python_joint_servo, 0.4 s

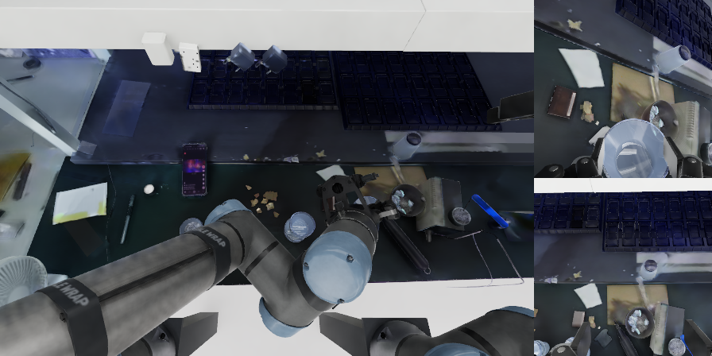R joints -71 -54 -111 -78 82 16, 376 -356 399, 46 1 -89, 2 -100 -1, 88. L joints -136 -99 -128 0 92 -60, 313 -209 150, 49 -47 -74, 7 -82 57, 60. Camera 138 19 691, 42 -1 -91, 0 -100 1
right.servo_j([-1.238, -0.946, -1.942, -1.365, 1.434, 0.277])
right.gripper.move(0.088)
left.servo_j([-2.379, -1.731, -2.239, -0.001, 1.598, -1.043])
left.gripper.move(0.060)

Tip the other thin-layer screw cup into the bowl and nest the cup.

left.servo_j([-2.398, -1.536, -2.483, 0.040, 1.817, -0.515])
left.gripper.move(0.030)
